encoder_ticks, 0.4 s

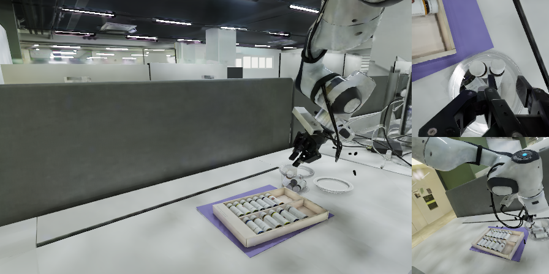R joints 18 52 -46 -108 98 132 23, 647 -231 111, 50 20 -84, 81 -44 38, 26. Camera 145 492 404, 81 -54 -23, -56 -83 -2
2252,2643,1523,824,3158,3554,2314,26

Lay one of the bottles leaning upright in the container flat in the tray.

2234,2677,1545,863,3170,3543,2309,27
